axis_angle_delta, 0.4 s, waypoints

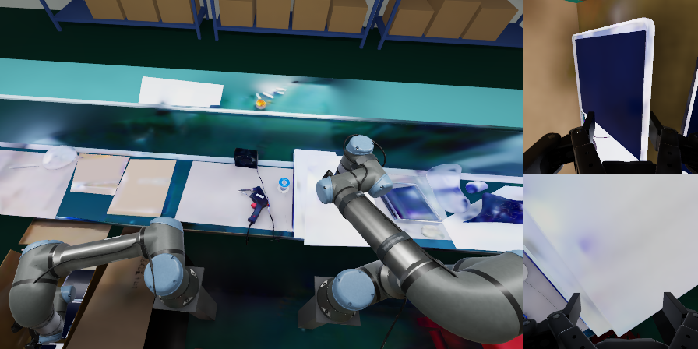R 369 -295 171, 0 0 -100, -57 -82 0, 87. L -247 965 -377, -68 -8 -73, 73 2 -68, 58. Camera -186 -10 1079, 57 2 -82, 7 -100 2

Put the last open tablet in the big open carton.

right position: 0.0 0.0 0.0; rotation: -0.09 0.06 -0.99 0.1; gripper: 8.8
left position: 1.9 0.2 1.5; rotation: 0.03 -0.99 -0.10 2.6; gripper: 7.2
